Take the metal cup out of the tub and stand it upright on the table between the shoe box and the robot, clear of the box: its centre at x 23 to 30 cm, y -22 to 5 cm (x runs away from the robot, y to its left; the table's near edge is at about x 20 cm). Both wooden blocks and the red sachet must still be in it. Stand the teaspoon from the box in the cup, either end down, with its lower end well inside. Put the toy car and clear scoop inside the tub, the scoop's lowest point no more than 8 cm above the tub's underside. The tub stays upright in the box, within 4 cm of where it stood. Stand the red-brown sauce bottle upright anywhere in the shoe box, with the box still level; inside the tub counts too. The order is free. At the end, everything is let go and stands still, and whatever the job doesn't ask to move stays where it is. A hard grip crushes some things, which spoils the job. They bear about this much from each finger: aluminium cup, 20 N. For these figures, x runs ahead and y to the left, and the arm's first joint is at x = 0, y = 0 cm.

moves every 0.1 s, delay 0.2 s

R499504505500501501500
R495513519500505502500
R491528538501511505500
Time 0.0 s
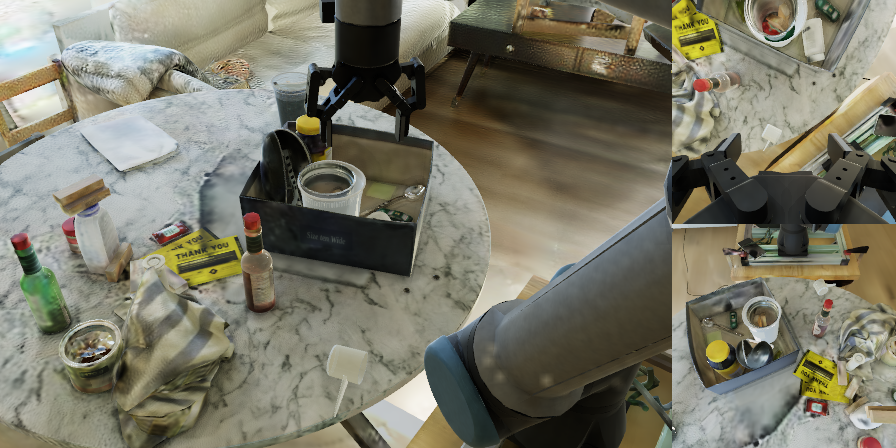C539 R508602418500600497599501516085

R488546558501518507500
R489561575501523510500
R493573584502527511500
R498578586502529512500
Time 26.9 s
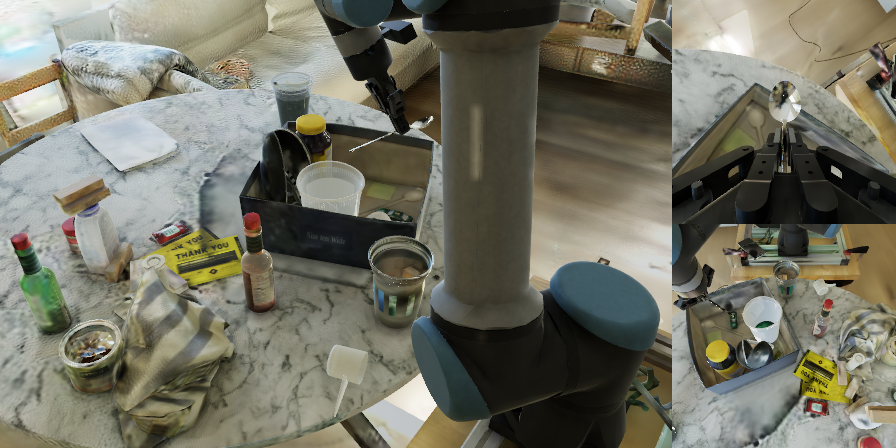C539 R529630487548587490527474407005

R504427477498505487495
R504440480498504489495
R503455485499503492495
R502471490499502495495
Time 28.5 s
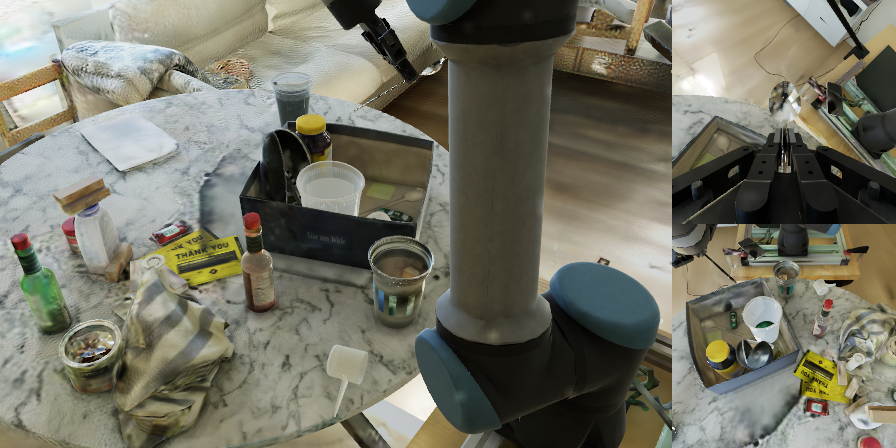C539 R528606473565574482512467406005

R482532419504501473495
R486531413507498470495
R491528411510496468495
R496525411513493467495
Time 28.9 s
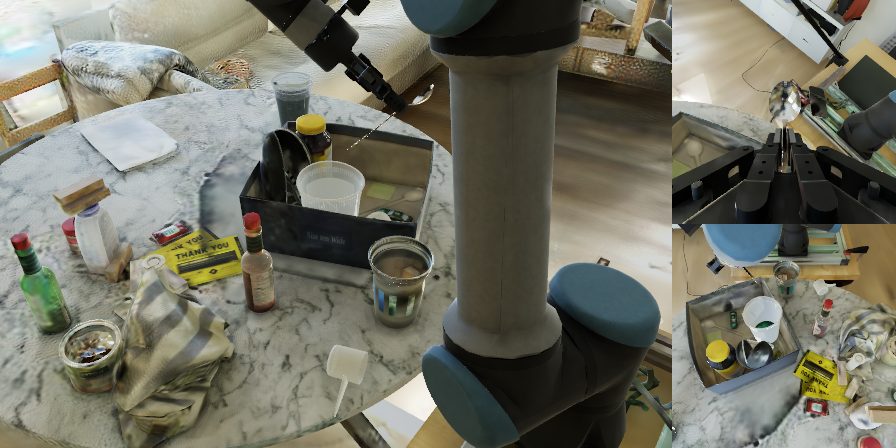C539 R523612456578561483504468405005

R501520414515490468495
R505516419517487469495
R508512426518485471495
R511509435519484474495
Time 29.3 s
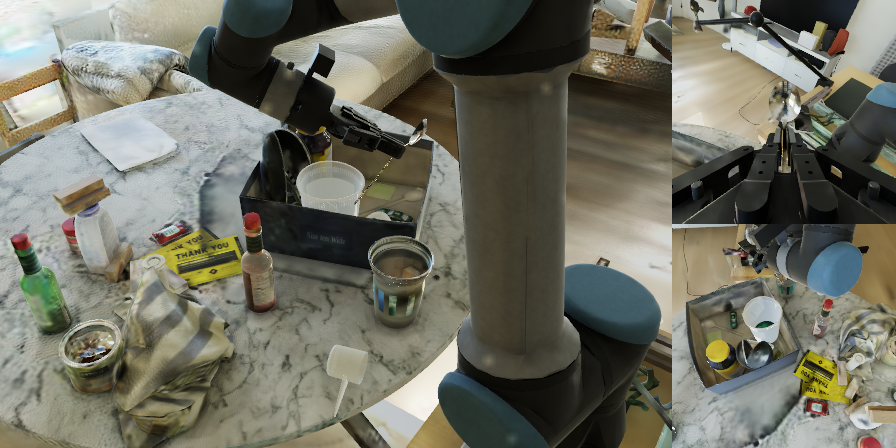C539 R522618435592539494502479402005

R512506444518484478495
R512504454516485481495
R511503464513487485495
R508502474509490489495
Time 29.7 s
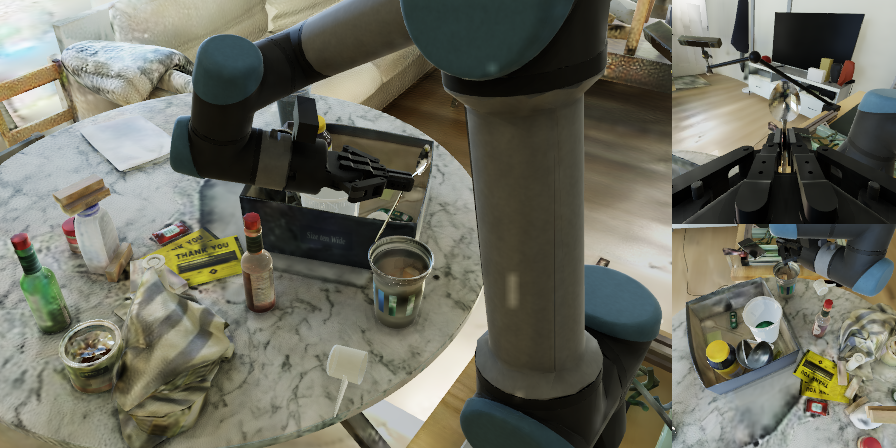C539 R524619419598519511512493401005

R506502483506493493495
R504502490503496496495
R503502495501498498495
R502502497
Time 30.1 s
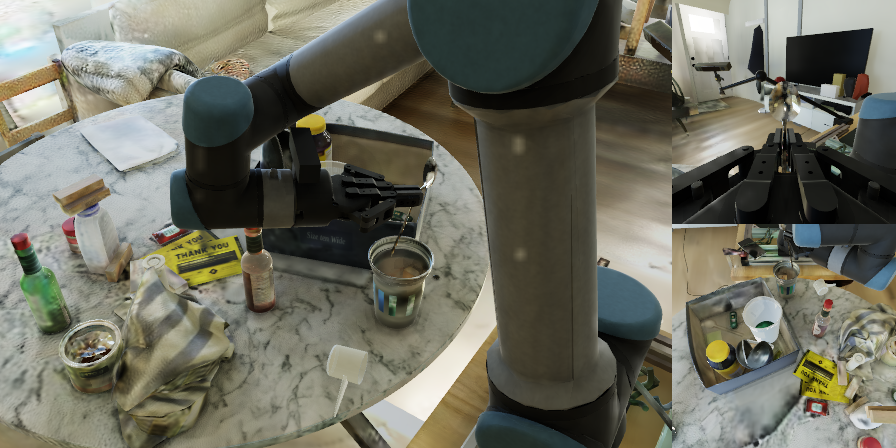C539 R526619414597510520520500402005

R501502498
R501502499
R501502499
R501502499
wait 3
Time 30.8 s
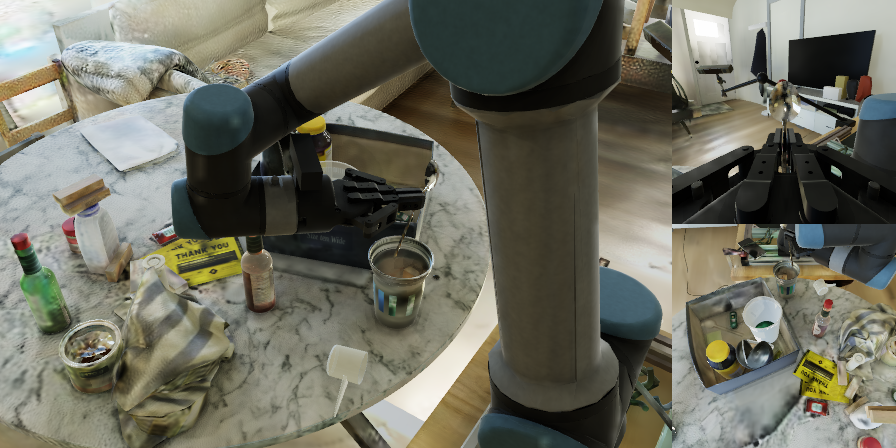C539 R526620413597509521521500402005

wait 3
R499514501
R498547502
R499577501
R501585500
R502568499
R502545499
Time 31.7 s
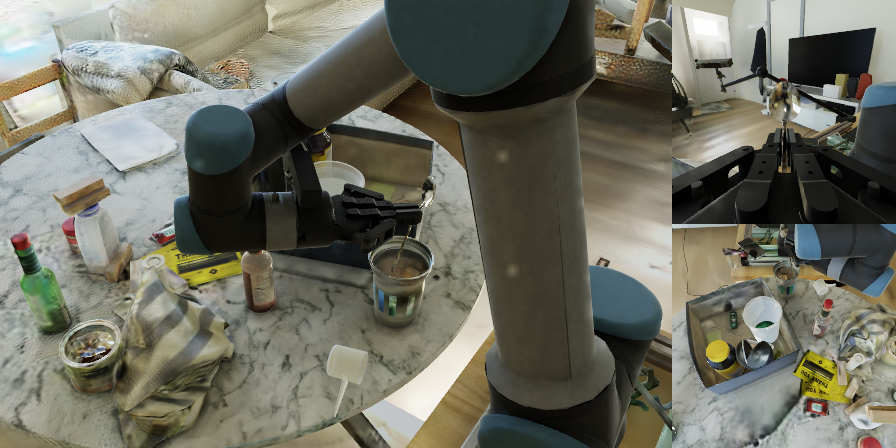C539 R526631413597509520521500402005

R502525499
R501512500
R501506500
R500502500
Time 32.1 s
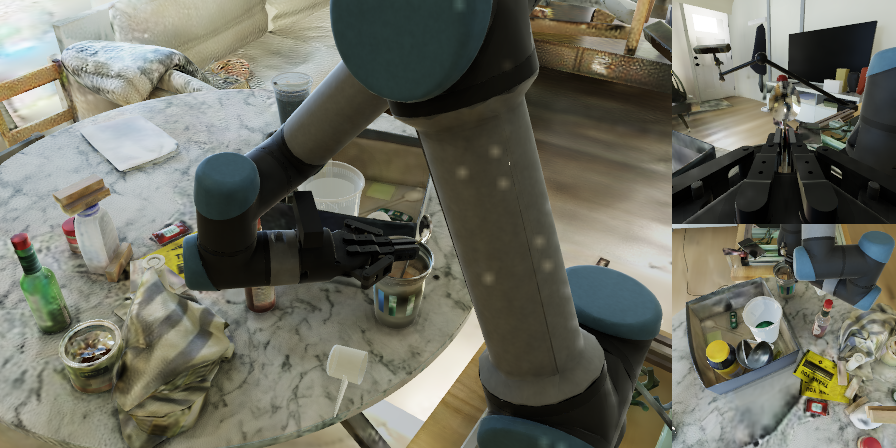C539 R526642413597509520521500402005

hold
hold
hold
hold
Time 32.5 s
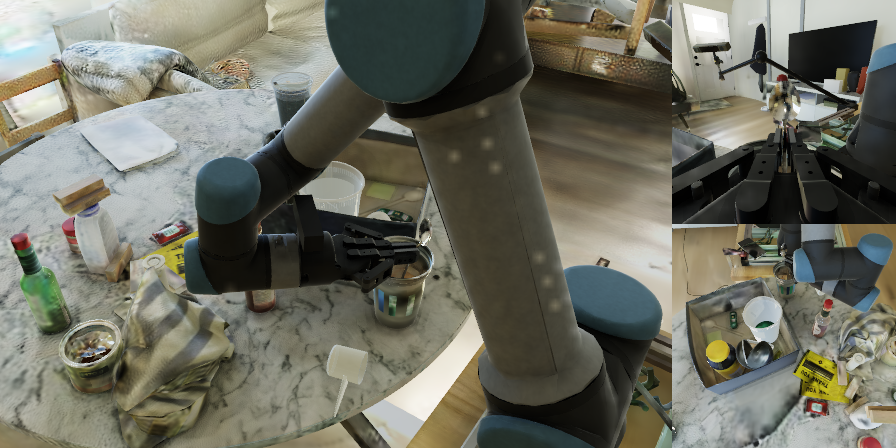C539 R526643413597509520521500402005

R500499500500500500532
R500499500500500500532
R500499500500500500532
R500500500500500500532
R500500500501500500522
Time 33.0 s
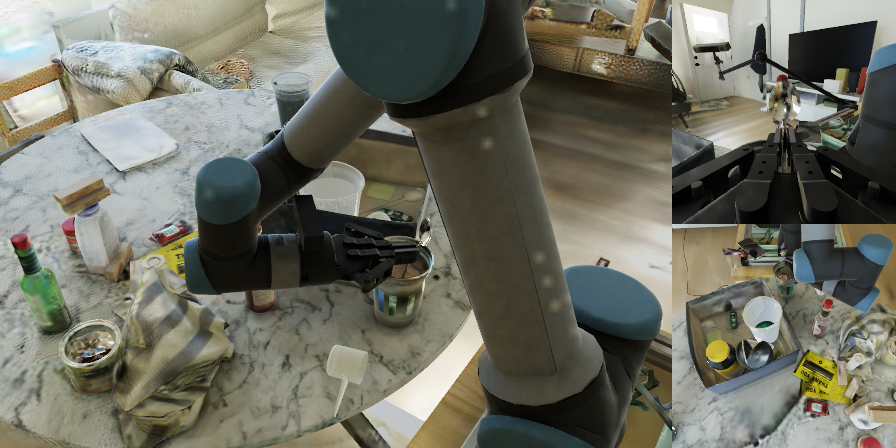C539 R526643413597509520521499402015

R500500500501500500508
R496498500
R493497499
R491495499
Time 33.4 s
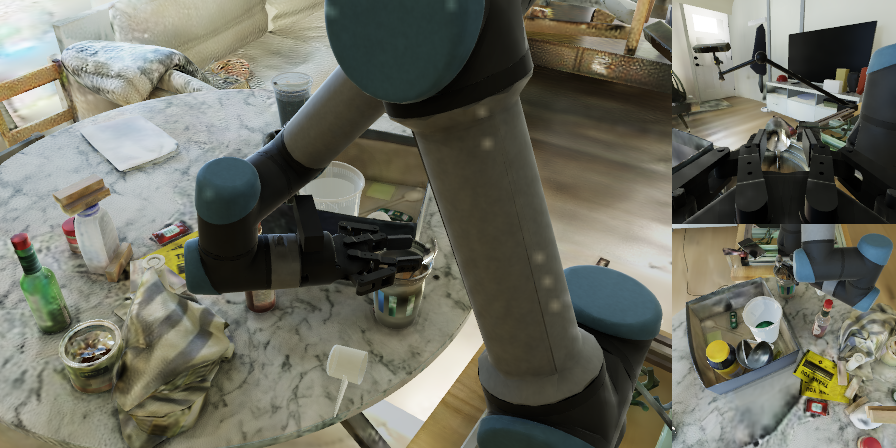C539 R527643413597509520521500402037

R489495498
R489495498
R489496498
R491497498
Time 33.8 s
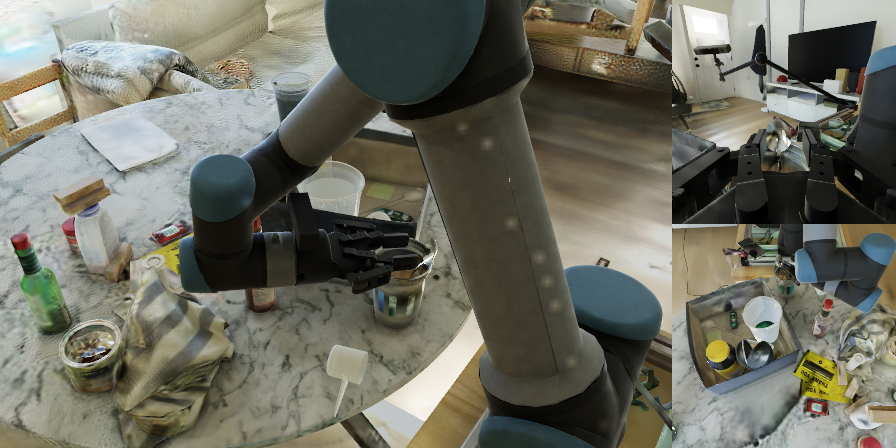C539 R524641413597509520521500402037

R492497498500500500526
R492498498500500500526
R493498498500500500526
R493498498499500500526
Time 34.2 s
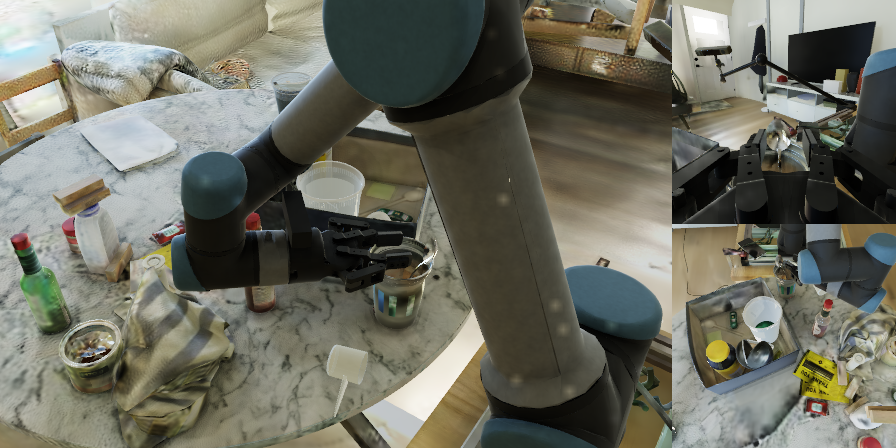C539 R522640412597509520520500402037

R494498499499499500514
R494498499
R495499499
R495499499
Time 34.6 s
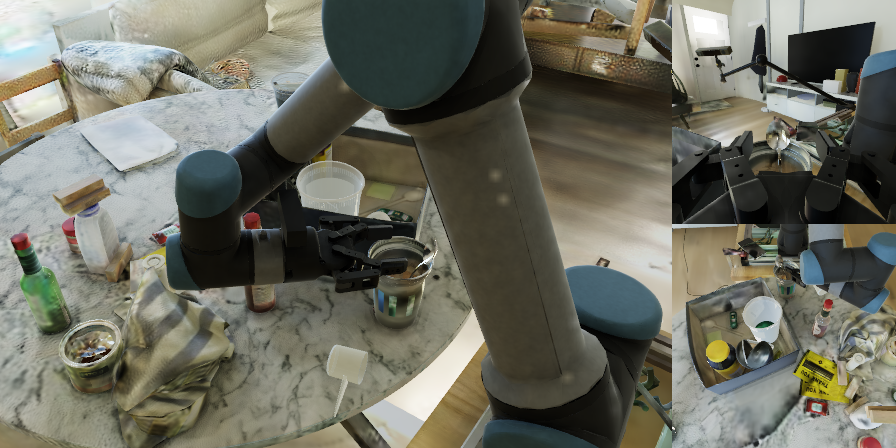C539 R521640412597509521521500402063

R495499499
R495499499
R495499499
R495499499
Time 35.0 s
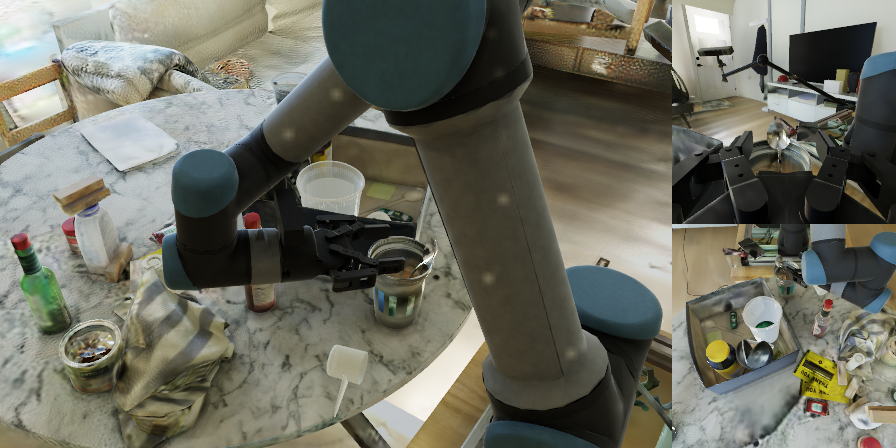C539 R520639412597509521521500402063

R495499499
R496499499
R496499499
R496499499
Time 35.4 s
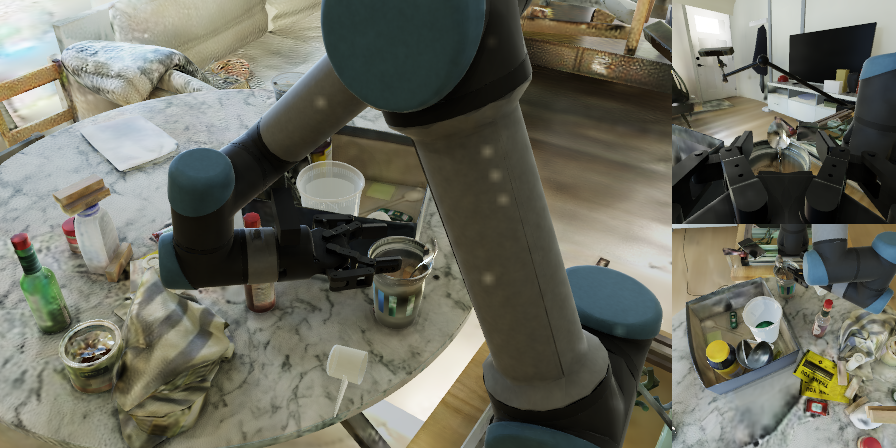C539 R519639411597509521521500402063

R496499499
R497500499
R498500499
hold
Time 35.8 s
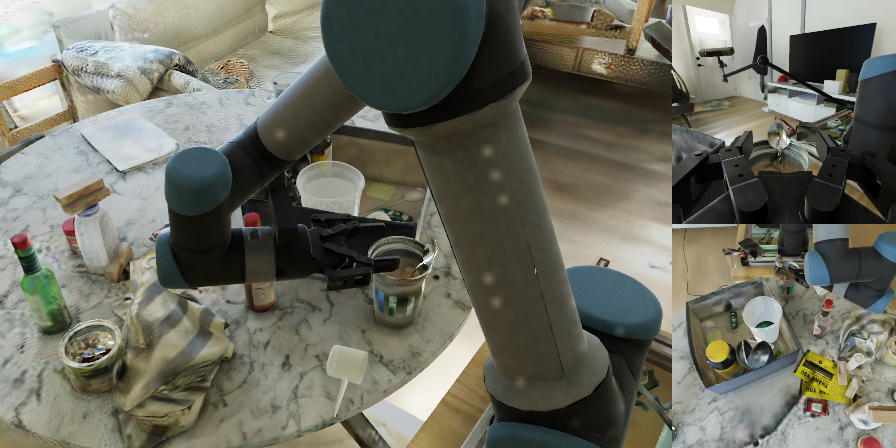C539 R518638411597509521521500402063

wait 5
R503493500500508505500
R508476500500523518500
R510460501500537532500
R509456502500540537500
R506464502500532531500
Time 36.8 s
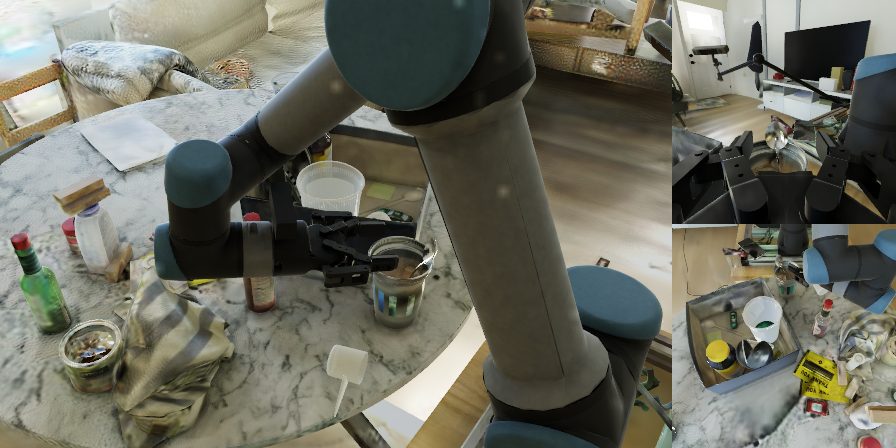C539 R519636411598516511511500401063

R503476502500521522500
R502486502501511513500
R501492501501506507500
R501496501501503503500
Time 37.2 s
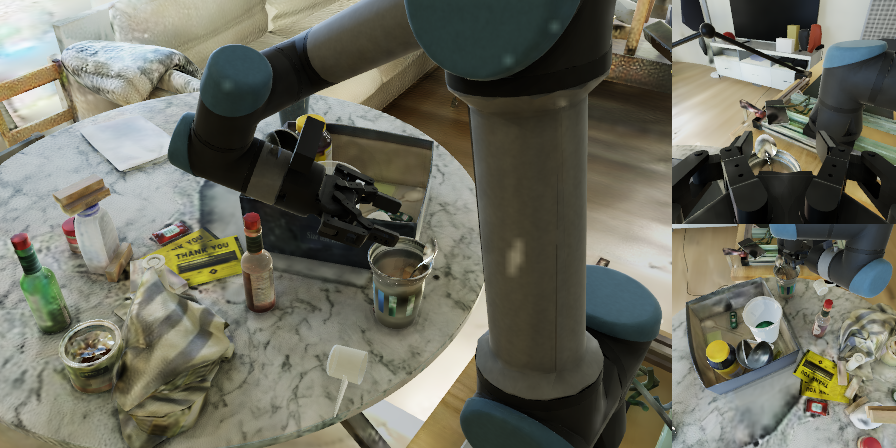C539 R520628411591539486486499401063

R501497501
R501498501
hold
hold
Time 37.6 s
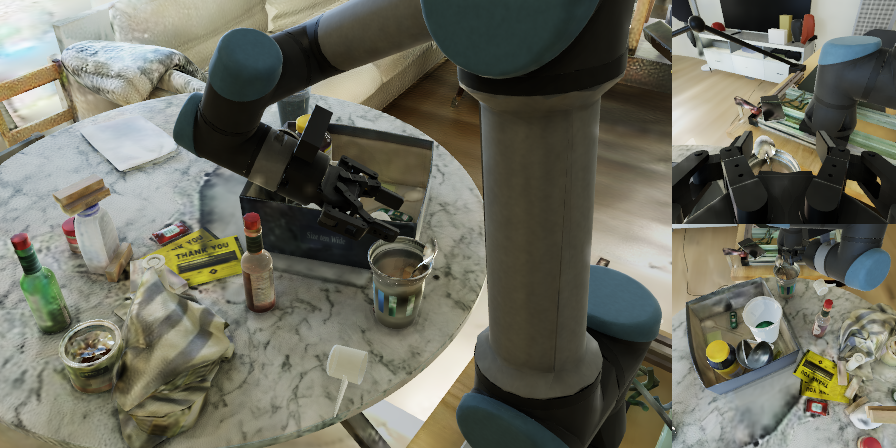C539 R521627411589542484483500401063

hold
R499502503500501502500
R497507510500506507500
R494513523501512516500
R490519541503519526500
R487522562506525536500
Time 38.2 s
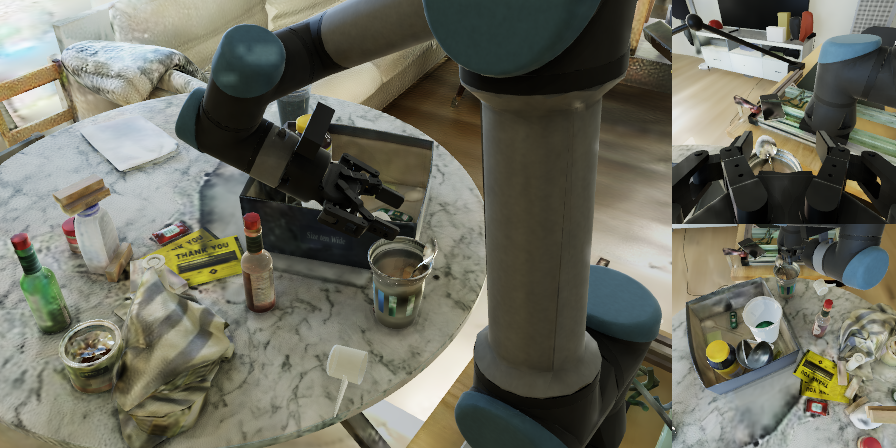C539 R520627413587545482480499402063

R487520584510528544500
R489514604515528549500
R496504620520525550500
R505493628525521548500
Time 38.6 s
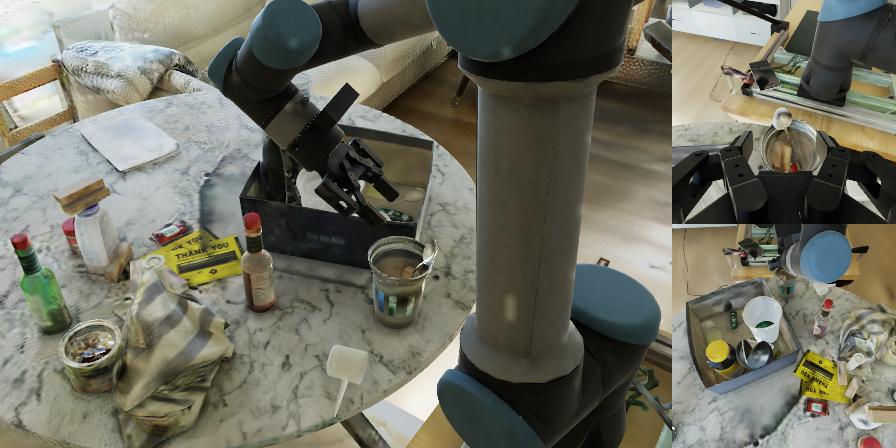C539 R517633431559574468458494410063

R507490600521515535500
R514483595522512530500
R517480581520509524500
R517482566517506518500
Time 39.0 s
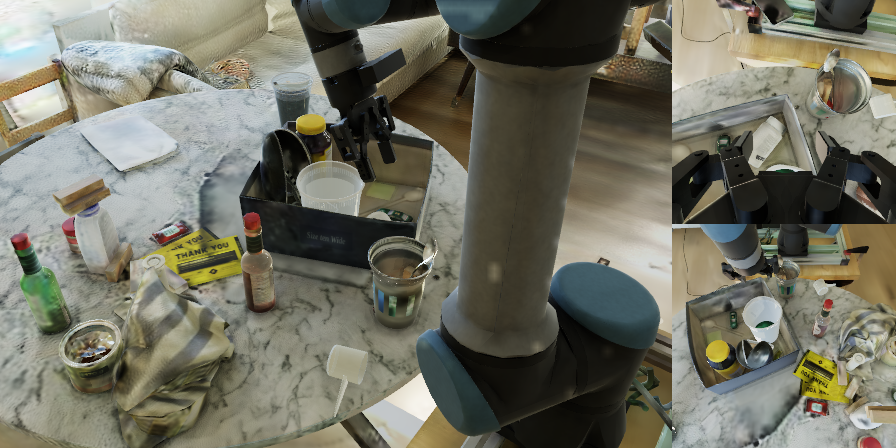C539 R517632455529592475447493415063

R513486546512504512500
R508491528507502507500
R504495515504501504500
R502498507
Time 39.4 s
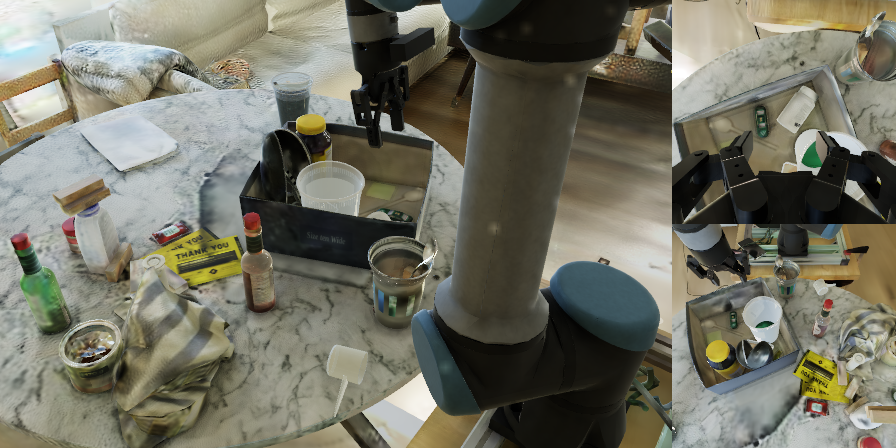C539 R521628470513598486443496418063

R500499503
hold
hold
hold
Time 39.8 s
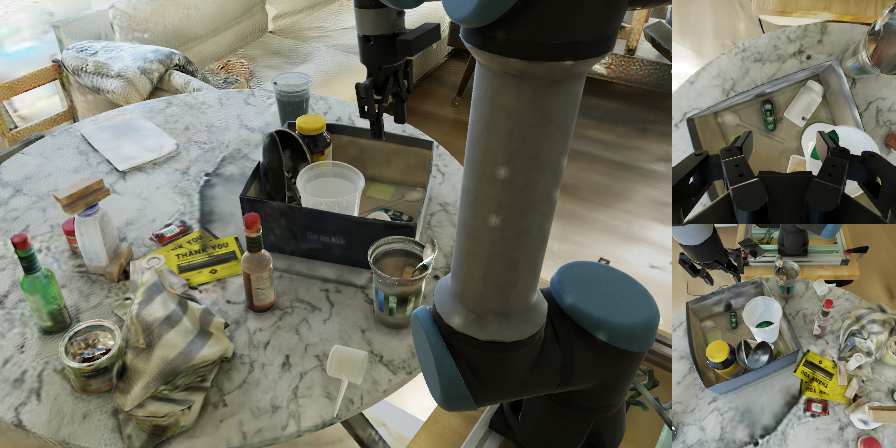C539 R521627472512598488443497418063

hold
R500510503
R500534513
R500566524
R501598531
R503619532
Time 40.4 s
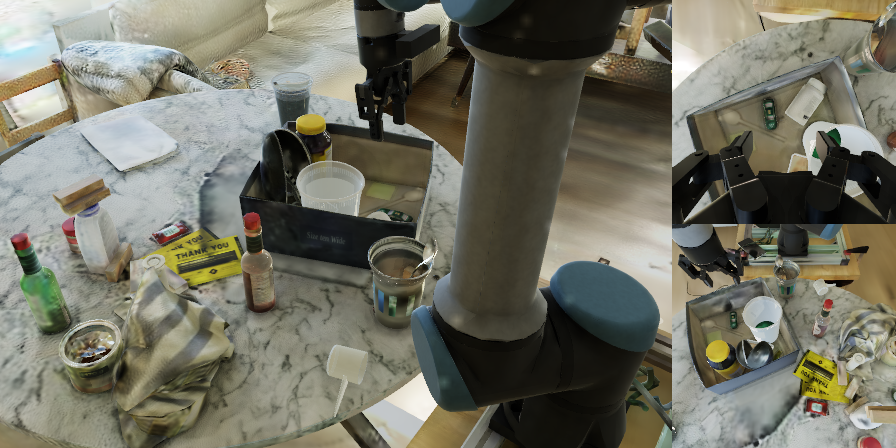C539 R521631474512599488443497418063

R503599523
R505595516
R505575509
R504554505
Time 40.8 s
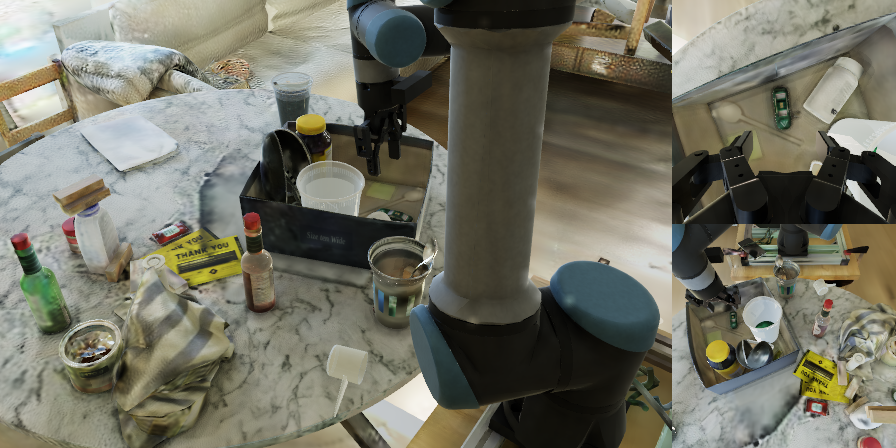C539 R521658482511599488443497418063

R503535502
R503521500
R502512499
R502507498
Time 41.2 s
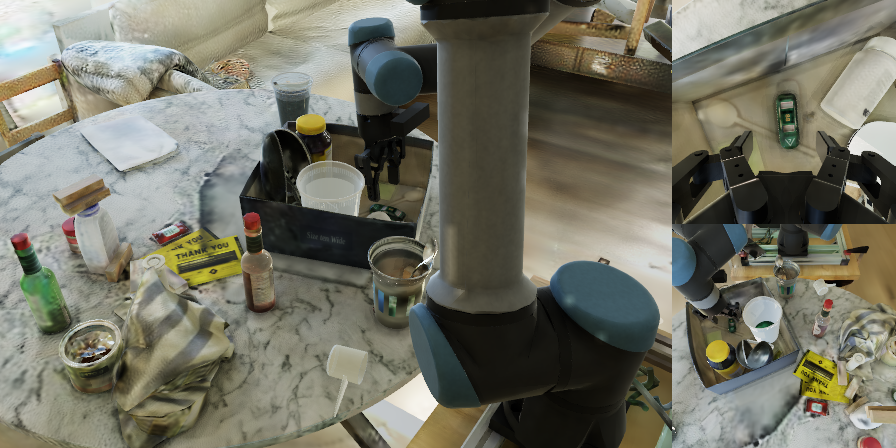C539 R522667483511599488443497418063

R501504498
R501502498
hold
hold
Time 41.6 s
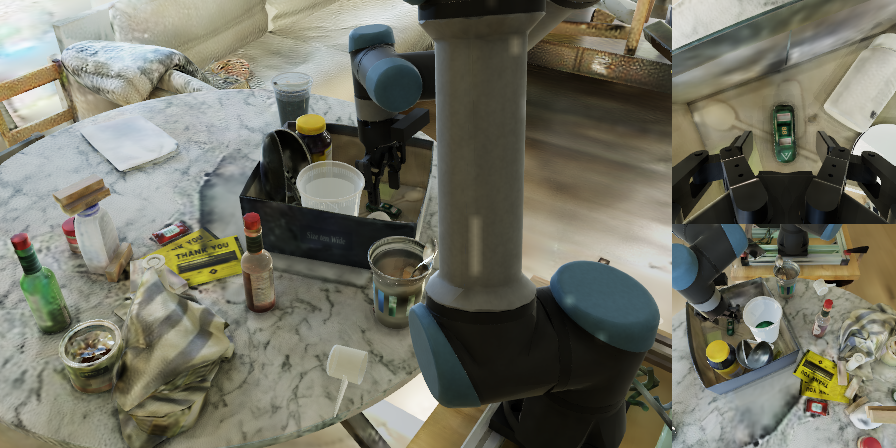C539 R522669482512599488443496418063

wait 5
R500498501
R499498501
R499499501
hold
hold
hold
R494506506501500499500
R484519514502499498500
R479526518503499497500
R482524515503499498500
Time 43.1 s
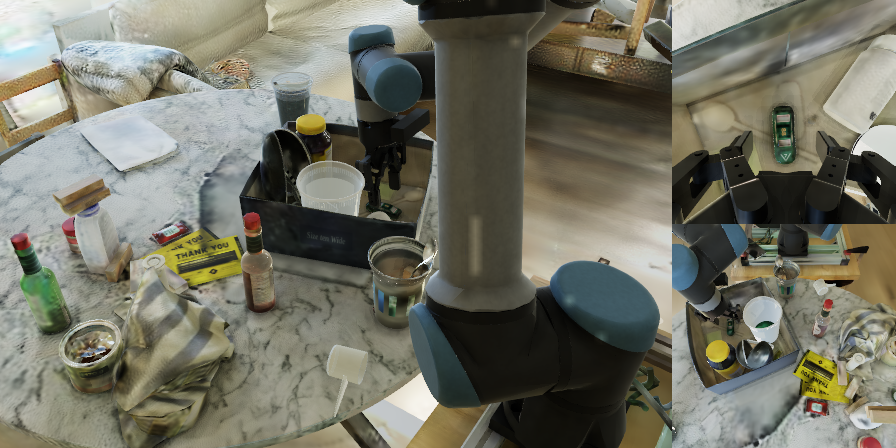C539 R521670484512599488443497418063

R487519510
R492512506
R496507502
R498505501
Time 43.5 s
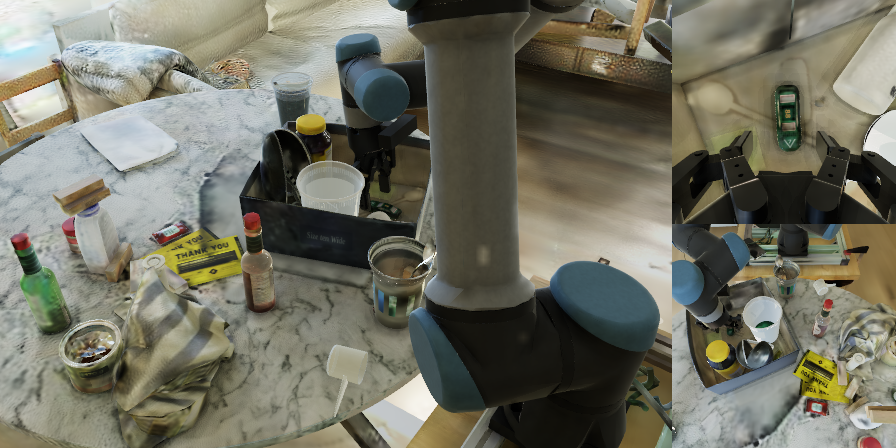C539 R518674487514599491444500417063

R499504500
R499503499
R500502499
hold
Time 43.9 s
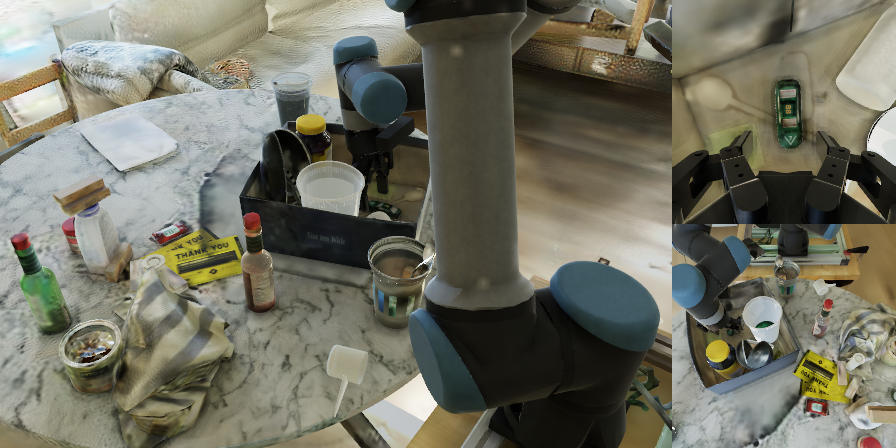C539 R517675487514599491444500417063

hold
R500500500499500500460
R500499500499500500460
R500499500500500500460
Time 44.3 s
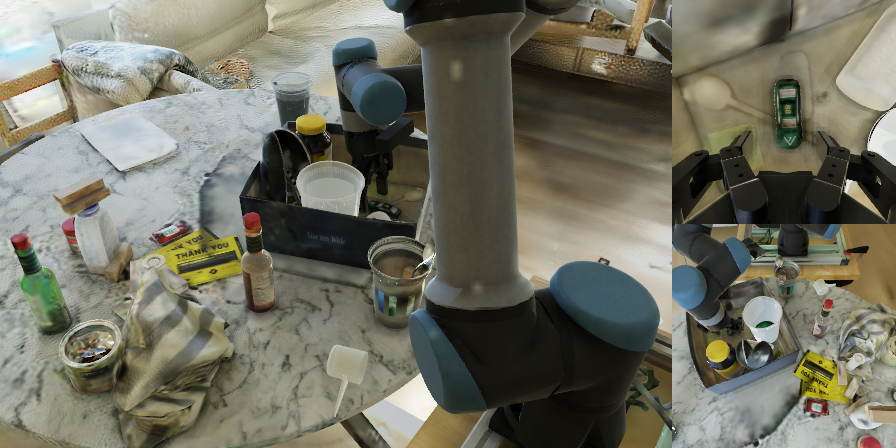C539 R517676487514599491444500417063

hold
R500500500500500500460
R500500500500500500462
R500500500500500500475
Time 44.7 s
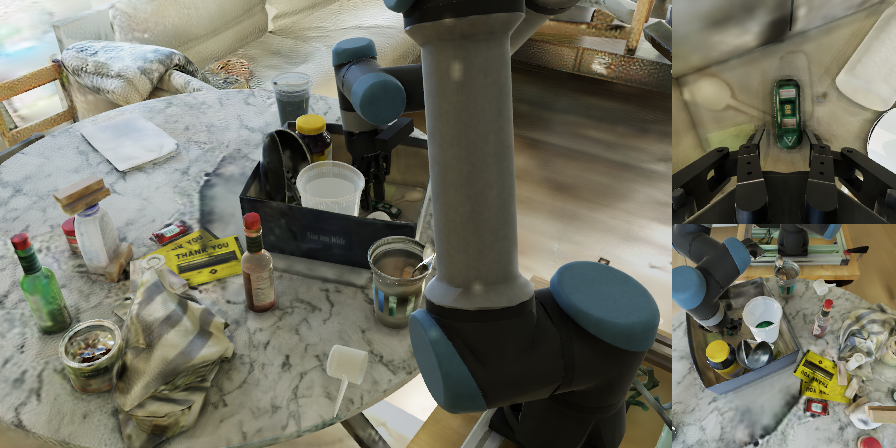C539 R517676487514599490444500417025

R500500500500500500476
R500500500500500500476
hold
R499484503502502500490
R498446509507507501490
R497396512513513502490
R498351509518518503490
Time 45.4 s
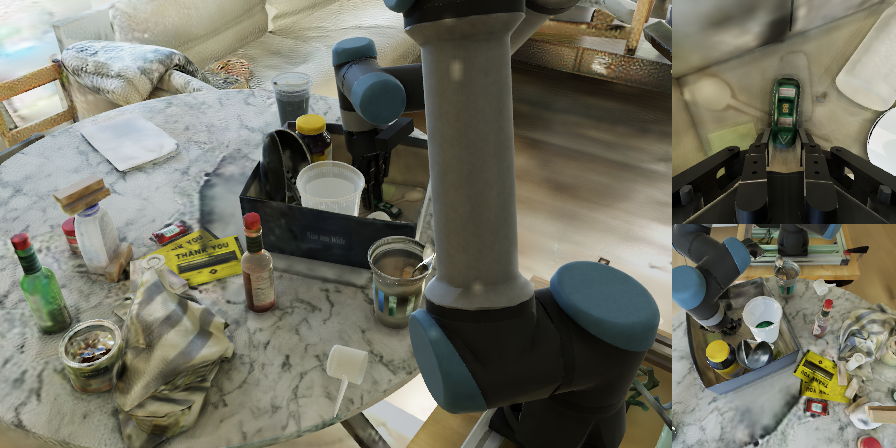C539 R517672488514599492442501418024

R499370506516515503490
R501364497516516503490
R502388491514513503490
R502418491510510502490
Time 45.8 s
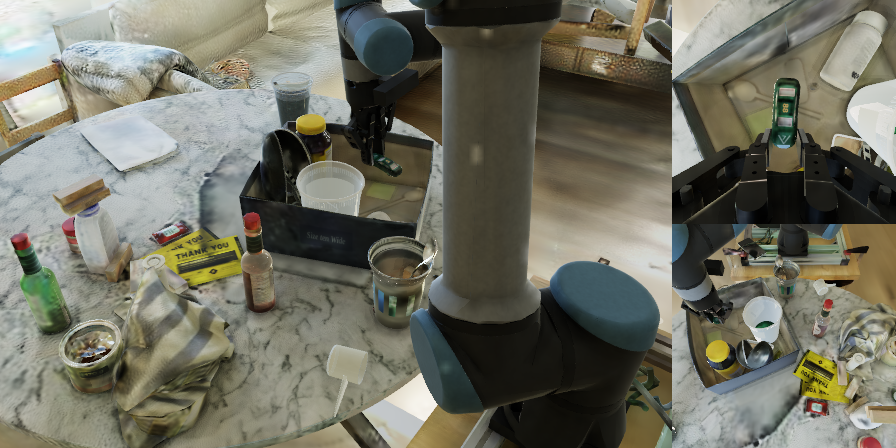C539 R516644490511599502433509426024

R502446493507506502490
R501470496504503501490
R501484498
R500491500
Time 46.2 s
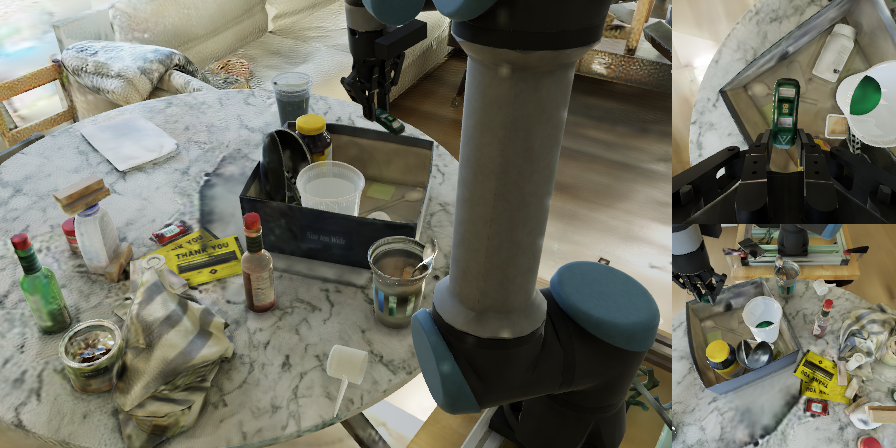C539 R517625488510599509427513433024

R500495500
R500497500
hold
hold
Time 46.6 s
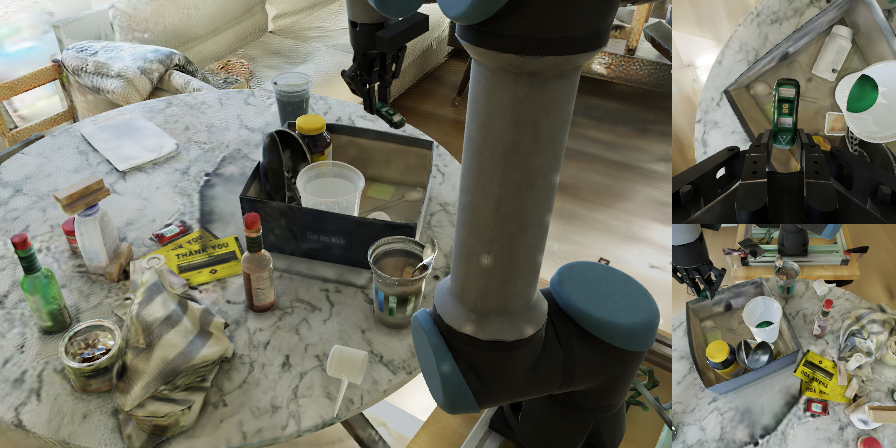C539 R517623487510599510427514433024

hold
R498502500501502500490
R492504497504505501490
R484508493509509503490
R474512487514515506490
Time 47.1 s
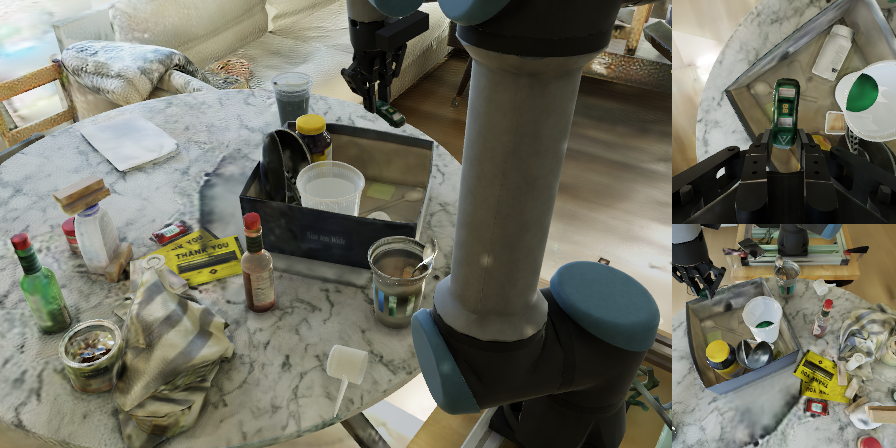C539 R517623488510599510426514434024

R466515480518520509490
R460517473521524513490
R456517466523526517490
R456515460523527520490
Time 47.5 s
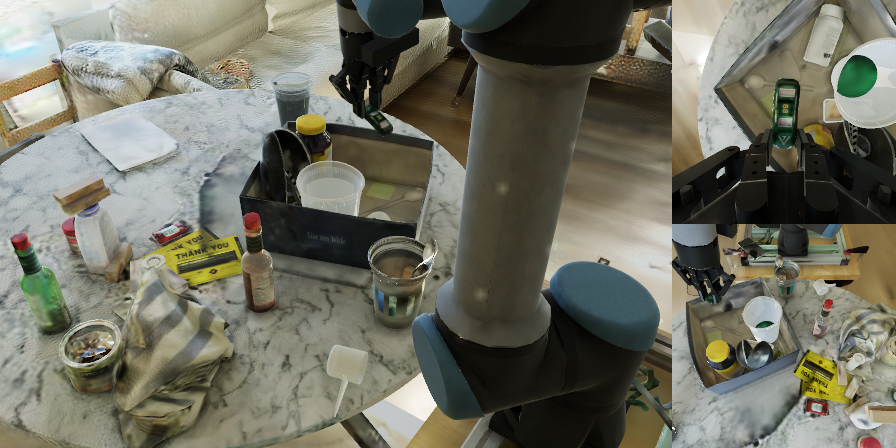C539 R510625484506597521418517446024

R459512457522526522490
R465509456520524522490
R472507460516520520490
R480505468512515516490
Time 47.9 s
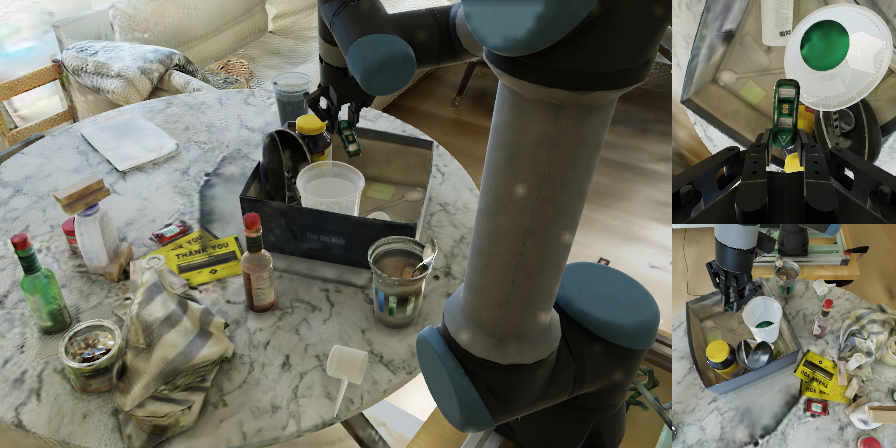C539 R500628475497592539406511469024

R487504478507509510490
R493503486504505506490
R497503492502502503490
R499503495
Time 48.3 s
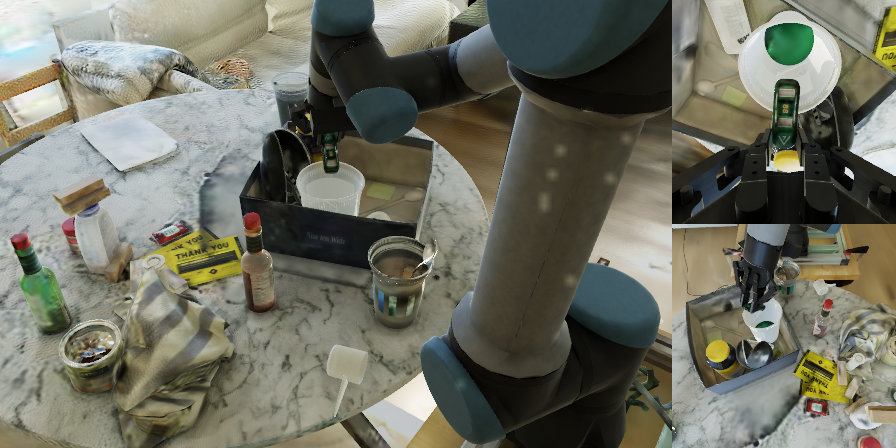C539 R495629469491587549402501481024

R500503497
R500503498
R500502498
R500502499
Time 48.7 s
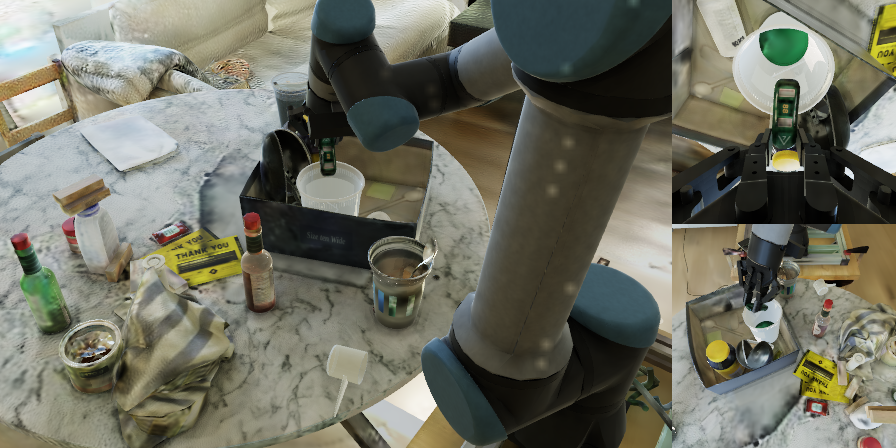C539 R495629468491586550402500481024

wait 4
R499508501
R499526503
R499550503
R500570502
